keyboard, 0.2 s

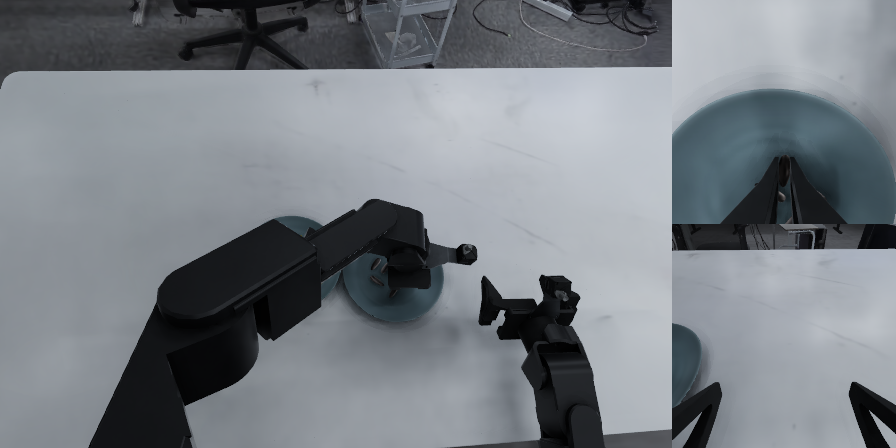R 341 683 249, -4 38 92, 100 0 4, 99. L 177 729 273, 27 96 -1, -5 0 -100, 8. Camera 755, 5 89 46, 100 -6 0

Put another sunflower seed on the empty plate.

L> s1 z14
